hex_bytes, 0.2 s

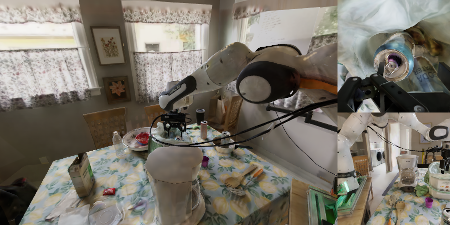R 12 457 759, -1 100 0, -98 -1 20, 77. Camera 663, -2 36 93, 100 7 0

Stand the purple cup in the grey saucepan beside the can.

7FA7D46E980080080020E
